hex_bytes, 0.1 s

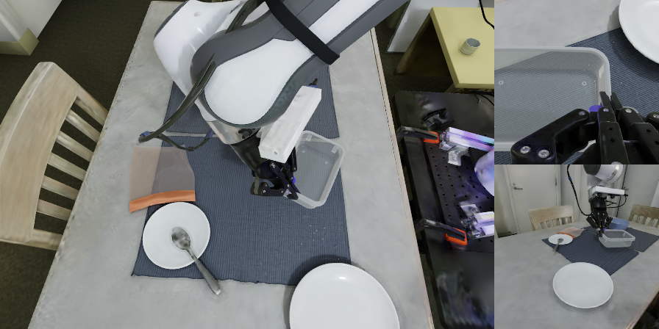R 84 489 193, 52 78 -35, -49 -7 -87, 5. Camera 595, 0 89 46, 100 0 0

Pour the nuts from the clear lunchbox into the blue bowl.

7BD8058497FF7FC7F8FF1
